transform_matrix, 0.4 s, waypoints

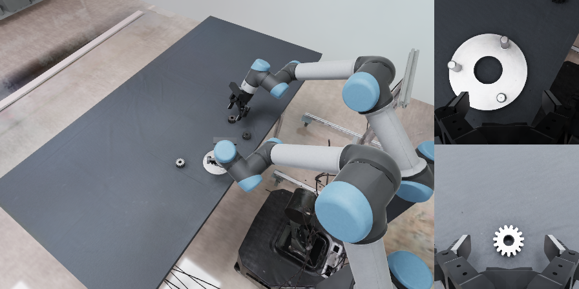R 828 -143 56, 24 37 -90, 84 -54 0, 85. L 699 150 80, 22 -36 -91, -86 -52 0, 85. Camera 368 709 1081, 33 -50 -80, -84 -55 0
right matrix: 0.483 0.842 0.240 0.828 0.756 -0.539 0.371 -0.143 0.442 0.002 -0.897 0.056; gripper: 0.085
left matrix: 0.469 -0.857 0.215 0.699 -0.775 -0.516 -0.364 0.150 0.423 0.004 -0.906 0.080; gripper: 0.085

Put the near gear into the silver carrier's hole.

right matrix: 0.483 0.842 0.240 0.828 0.756 -0.539 0.372 -0.142 0.442 0.002 -0.897 0.056
left matrix: 0.775 -0.520 0.358 0.711 -0.479 -0.854 -0.205 -0.038 0.412 -0.012 -0.911 0.061
